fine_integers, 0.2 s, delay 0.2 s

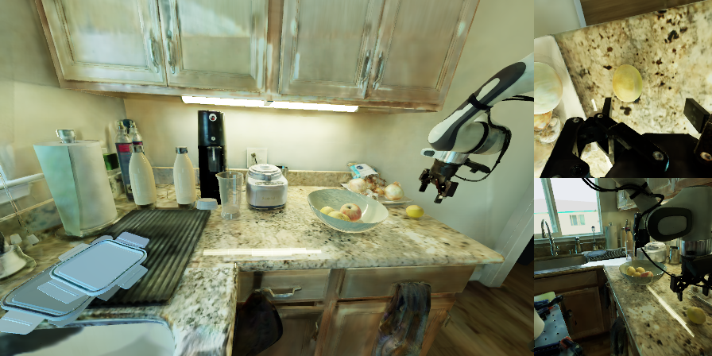R 524 -291 119, 12 -5 -99, -86 49 -13, 88. Camera 181 625 396, 87 -38 -32, -39 -92 5
52378,-29113,11869,-15423,26452,-1584,8785

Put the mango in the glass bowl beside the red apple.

54093,-30097,8866,-15566,26165,-1575,8785
